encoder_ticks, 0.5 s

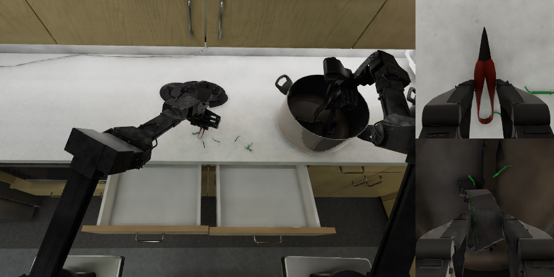R joints -17 58 -51 -168 -81 79, 565 -440 159, 7 18 -98, 98 -18 4, 28. L joints -29 60 -30 -1 41 -5, 532 9 48, 25 -16 -96, -37 -93 6, 20. Camera 97 -4 766, 46 -1 -89, 1 -100 1
1851,2711,1470,138,1128,2944,28,1716,2725,1708,2041,2517,1990,20

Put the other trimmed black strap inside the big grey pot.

1852,2807,1436,138,1170,2931,15,1691,2796,1596,2068,2508,2005,18
